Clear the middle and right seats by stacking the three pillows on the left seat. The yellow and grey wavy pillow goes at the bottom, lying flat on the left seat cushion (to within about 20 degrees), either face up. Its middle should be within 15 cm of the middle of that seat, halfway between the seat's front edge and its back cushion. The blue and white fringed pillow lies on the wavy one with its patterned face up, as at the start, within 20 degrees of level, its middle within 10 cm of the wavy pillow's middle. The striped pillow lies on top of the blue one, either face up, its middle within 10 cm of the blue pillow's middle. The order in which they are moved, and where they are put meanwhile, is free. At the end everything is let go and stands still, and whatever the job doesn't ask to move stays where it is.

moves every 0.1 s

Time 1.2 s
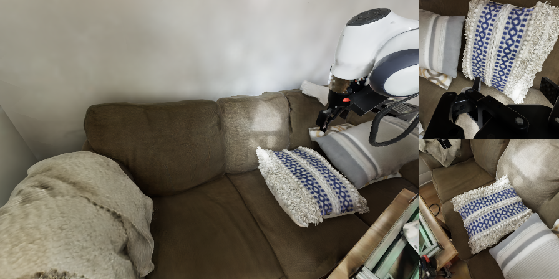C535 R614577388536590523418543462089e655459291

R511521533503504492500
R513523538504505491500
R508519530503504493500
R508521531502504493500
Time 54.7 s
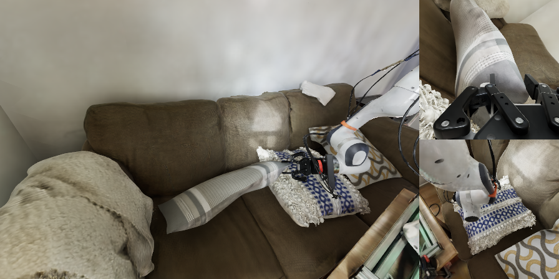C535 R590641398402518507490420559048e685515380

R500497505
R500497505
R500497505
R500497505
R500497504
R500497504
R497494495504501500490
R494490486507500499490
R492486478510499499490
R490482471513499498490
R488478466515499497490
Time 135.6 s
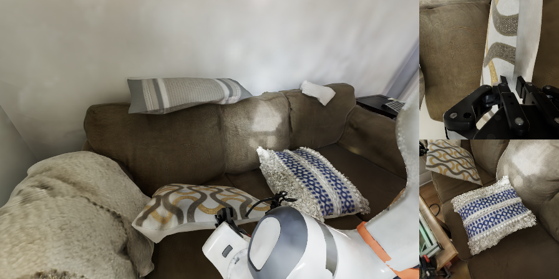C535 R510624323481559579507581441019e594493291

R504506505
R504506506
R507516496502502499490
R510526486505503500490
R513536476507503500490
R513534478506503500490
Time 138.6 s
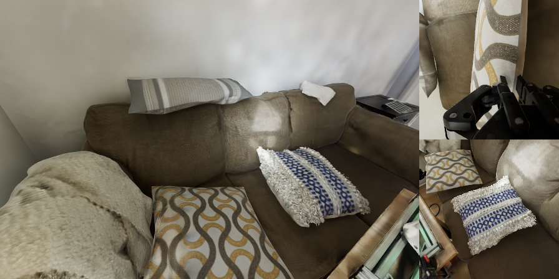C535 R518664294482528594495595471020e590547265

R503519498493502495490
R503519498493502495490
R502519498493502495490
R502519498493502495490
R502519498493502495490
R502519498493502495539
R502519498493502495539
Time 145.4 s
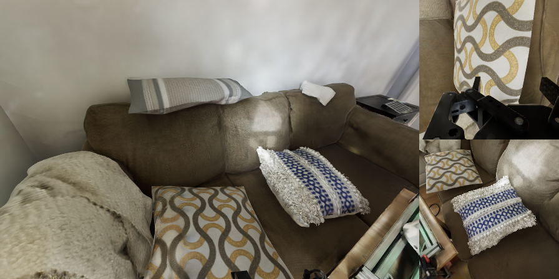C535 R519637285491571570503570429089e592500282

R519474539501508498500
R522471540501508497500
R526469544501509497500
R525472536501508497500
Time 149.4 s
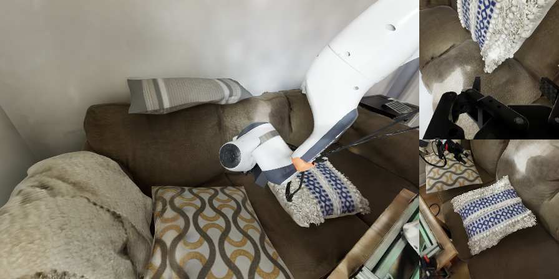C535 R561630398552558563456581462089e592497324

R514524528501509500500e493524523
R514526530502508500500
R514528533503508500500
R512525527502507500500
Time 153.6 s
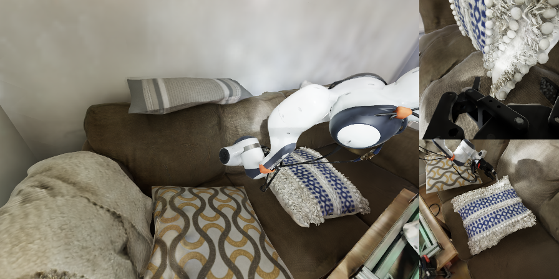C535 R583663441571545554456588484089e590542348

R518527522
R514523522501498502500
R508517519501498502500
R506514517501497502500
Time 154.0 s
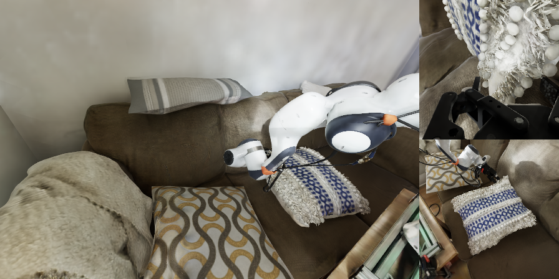C535 R590669445572545553456588485089e592548351

R504511516501497502500
R503509515501496502500
R503508514501496502500
R503507514501496501500
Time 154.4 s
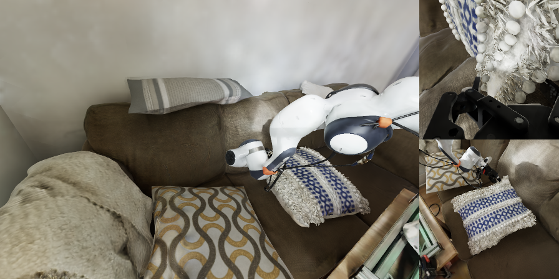C535 R592671447572545553455588485089e594550352

R503507513501496501500
R502507513501496501500
R501507513501496501500
R499505511501496501500e505503506
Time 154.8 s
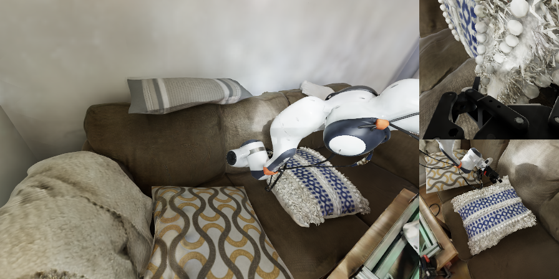C535 R594672448572545553456588485089e595552353

R498504510501496502500e504501506
R497503508500496502500
R497503506500497502500
R496503505501497502500
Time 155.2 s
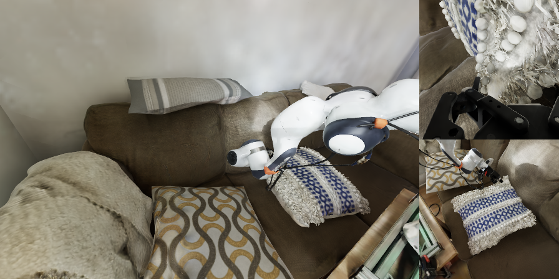C535 R594673450571545554456589485089e595552354

R495503504501497502500
R497503503
R499502502
hold
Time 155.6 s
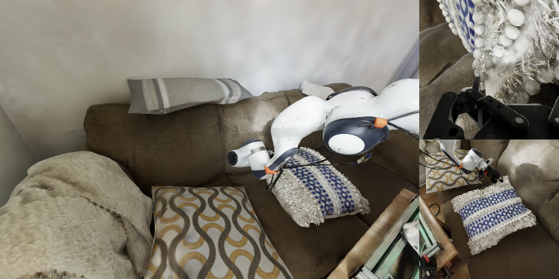C535 R593673451569545556455588484089e596552354

hold
hold
R501500498
R501500498
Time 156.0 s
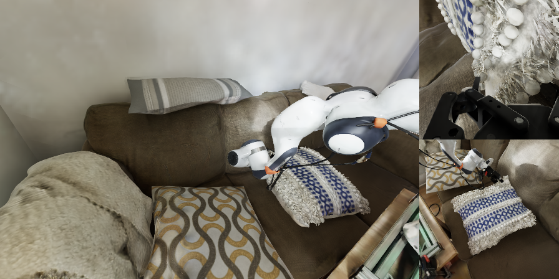C535 R593674451569546556455588485089e596552354

hold
hold
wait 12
R500498500500500500460
R501498500500500500460
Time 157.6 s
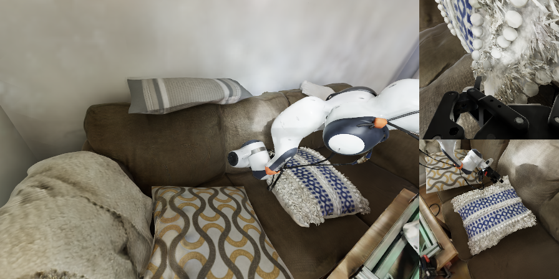C535 R593674451569546556455588484080e596552354

R500498500500500500460
R500498500500500500460
R500499501500500500460
R500500500500500500460
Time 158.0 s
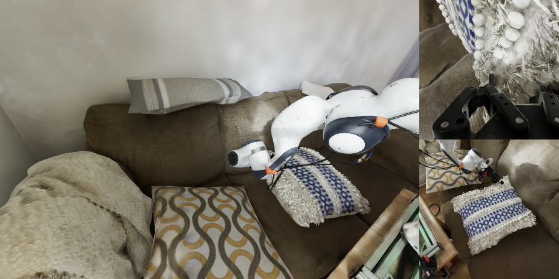C535 R593673451569546556455588484050e595552354

R500501500500500500460
R500501501500500500460
R500501501500500500460
R500501501500500500460
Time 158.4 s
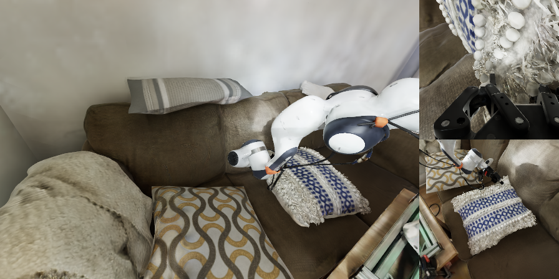C535 R593673451569546556455588484048e595551354

hold
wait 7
R501487497501500503490
R502473492503500505490
R504458488505500508490
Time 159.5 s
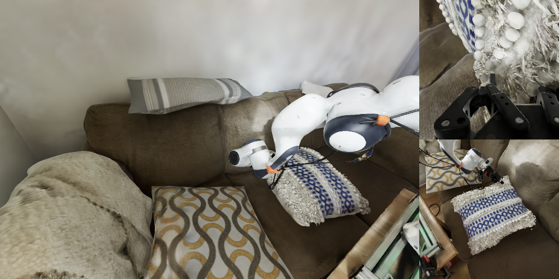C535 R594672451568546557453587486047e595548354

R504446483506500509490
R504430479507500511490
R504418475507500511490
R505432477505500508490
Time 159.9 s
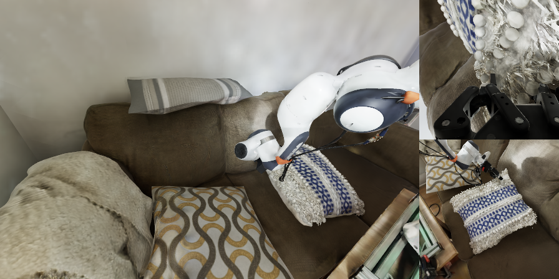C535 R594657448563549561443582493047e592530350

R508428474504500507490
R510425473505500508490
R512417472506500508490
R511433477504500505490
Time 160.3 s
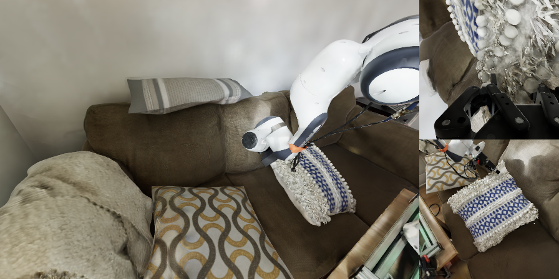C535 R594640443559551563436576499045e593511343

R511430474504499506490
R511426474505499507490
R512418472506499508490
R509433477504499505490
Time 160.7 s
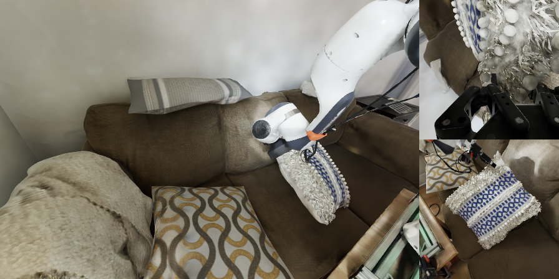C535 R596625439555551566430571503044e597496337

R508430475504499505490
R509426475506499506490
R508417474509500506490
R507431479507501503490
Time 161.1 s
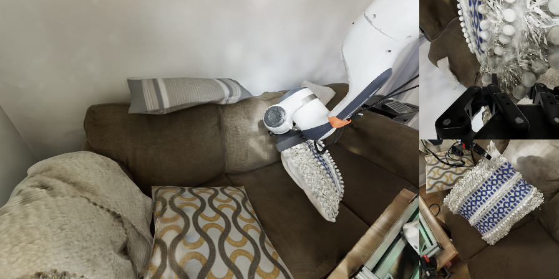C535 R597607432550552569423564507043e608480329

R506426478508502502490
R507421477509502502490
R508412476512503502490
R507429482509502501490
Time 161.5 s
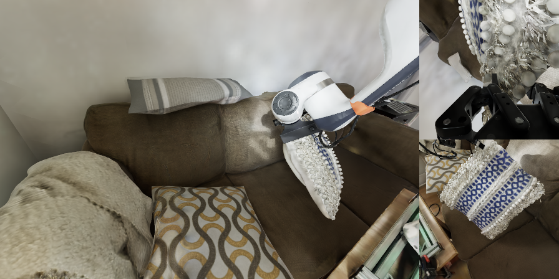C535 R596590426550550571420559515042e621469324

R508426480509502501490
R509422480510502502490
R509435485508502500490
R507452490505500499490
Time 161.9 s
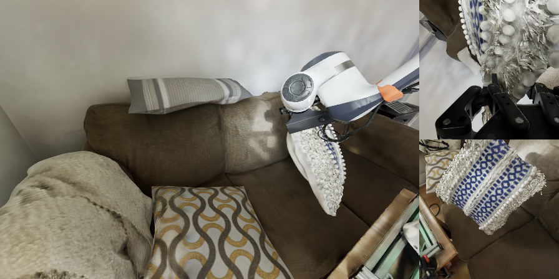C535 R597575420549547573418553521042e634463320

R506468496503500498490
R506476500503500496490
R505478502503500495490
R504478503504500495490
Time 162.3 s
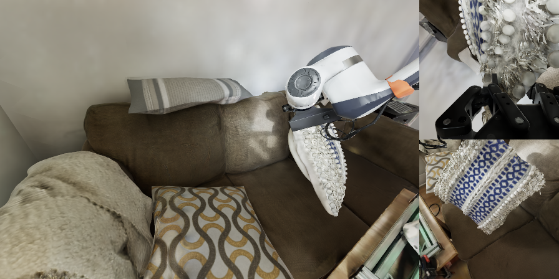C535 R598572419549547573418553521042e638461319

R502480503503499496490
R501485502502499497490
R501490501
R501496501
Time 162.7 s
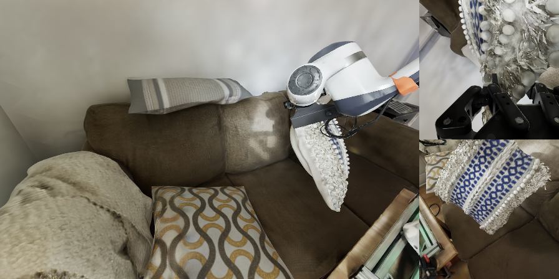C535 R598568419550544575419554522042e640461319

hold
hold
hold
hold
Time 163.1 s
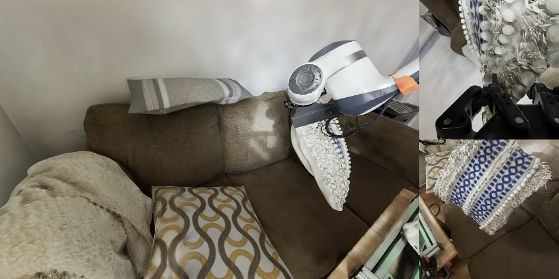C535 R598567419550544575419555522042e641460319

hold
R489497492499498498490
R477492483499497497490
R468488475499495496490
R471488477499497498490
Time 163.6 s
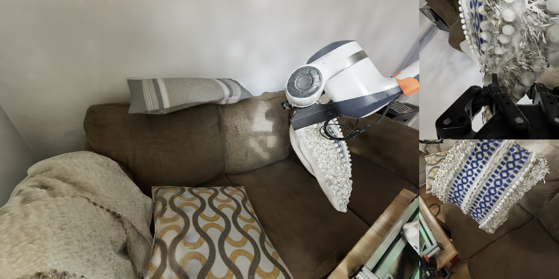C535 R593566415547542577420558518042e640460318

R470487476498497498490
R470486476497497498490
R467485473497496497490
R473487478497498498490
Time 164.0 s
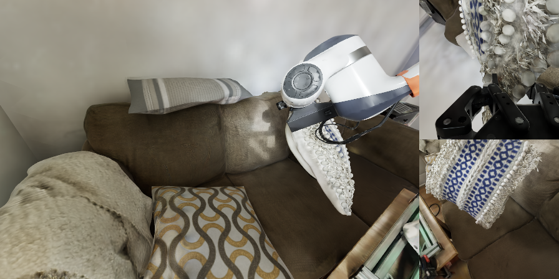C535 R583562408544541580421560513042e639460316

R471487477498498497490
R470487476497497497490
R466486473497496496490
R471490478497497497490
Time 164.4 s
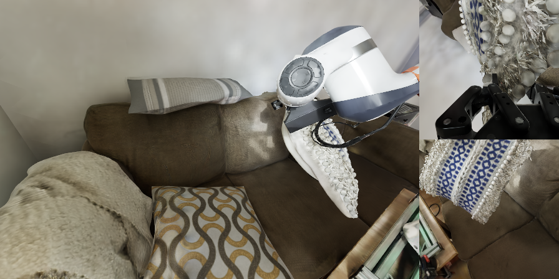C535 R574558401541541581422563507042e639460314

R470490477498498497490
R469490476498497496490
R465489474498497495490
R469492478498498496490
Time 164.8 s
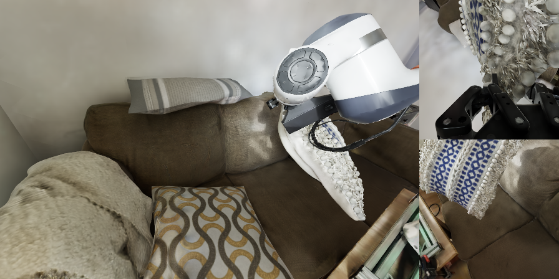C535 R567554394538541583424564503042e638460312

R467493478498498496490
R465493477498497496490
R462492474498497495490
R468494478498498495490
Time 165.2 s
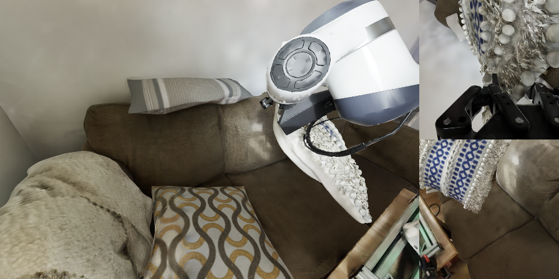C535 R557549386534541584426567498042e635461310

R466494477498497495490
R464494477498497495490
R461493474498496495490
R467495478498498496490
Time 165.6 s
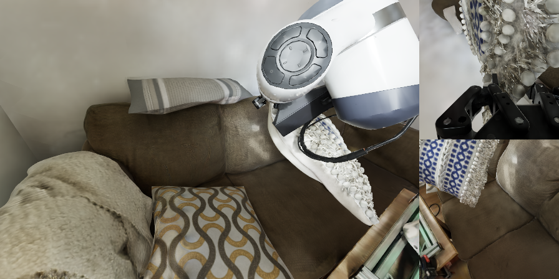C535 R548546379531541586428570493042e632462308

R466497476498497495490
R464498475498496495490
R460498472498495494490
R466500477498497495490
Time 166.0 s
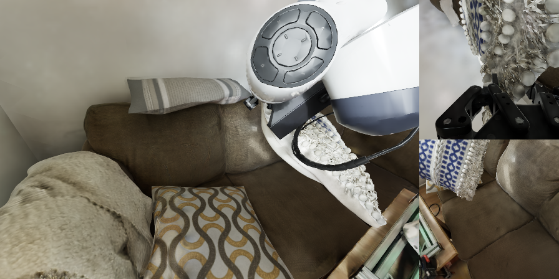C535 R540543373528540587431572489042e628463306

R467506474498495495490
R467513471498492494490
R465517466498490494490
R471517472499491495490
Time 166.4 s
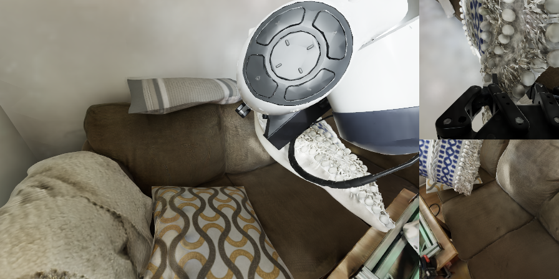C535 R532543364522540589435574483042e625465303

R471522473499490496490
R471526473499488495490
R469531471499485495490
R473528477499486496490
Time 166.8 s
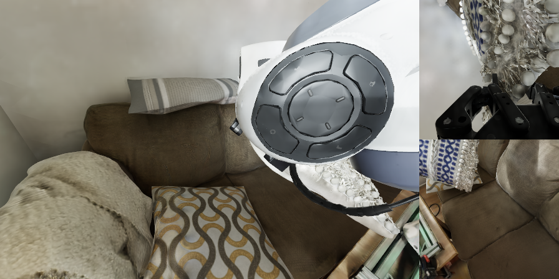C535 R525548353513540591441577475042e622467300

R474530475500485496490
R475532474499485496490
R474534470499483495490
R479530475499486496490
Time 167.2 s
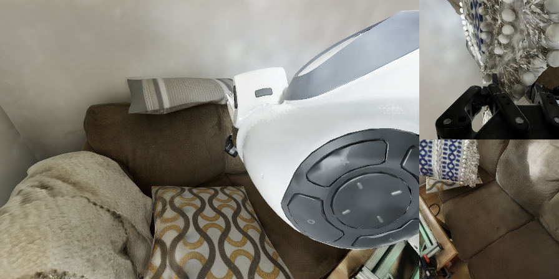C535 R519555345502539592448579467042e620468298

R479531474499485496490
R478533473499485496490
R475535470499483495490
R480531475499486496490
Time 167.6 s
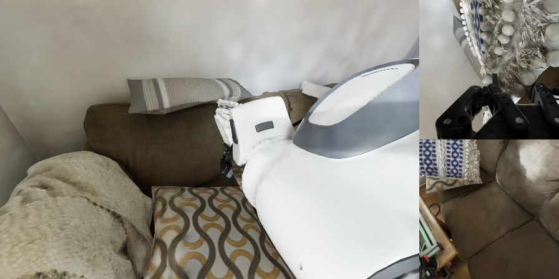C535 R513561336490539591455580461042e618469296

R480532474499486495490
R479533472499485495490e486510497
R477536468499483495490e485511497
R481532475499486495490
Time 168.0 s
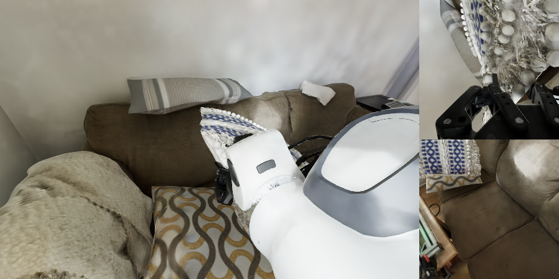C535 R507568327478539589464582456042e615471294

R481534475498487495490
R480536475498486495490
R476538471498484495490
R480533477498487495490
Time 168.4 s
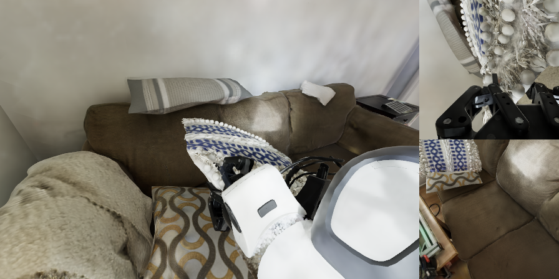C535 R502575318467540586474583451041e612474292

R480534475498487495490
R478534472499486494490
R476536469499485494490
R479532473499487495490
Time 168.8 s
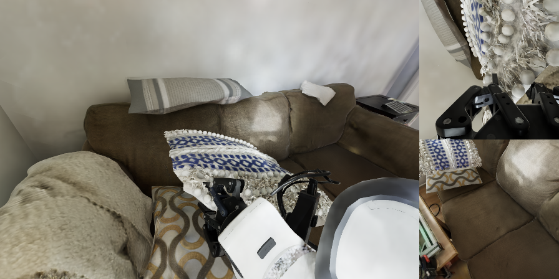C535 R497581310457541580484584448041e610476291

R480531475498489496490
R482528478498490496490
R483526481499491496490
R485523483499492496490
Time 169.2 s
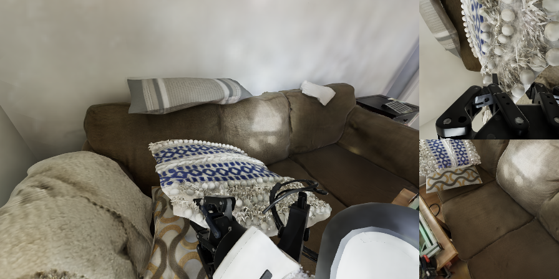C535 R494586305451542576490584447041e607478290

R487522486499493496490
R489520488498494497490
R490519489498495497490
R491518490498495497490
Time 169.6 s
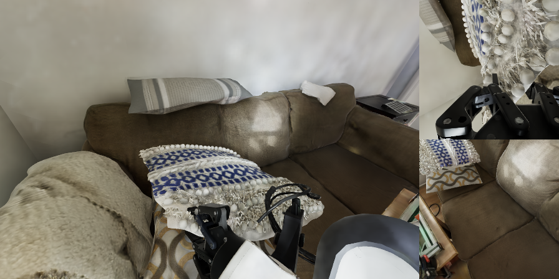C535 R491589301447543573495585447041e606480289

R491518490499496497490
R491518490499496497490
R492517492499496498490
R494516494498497498490
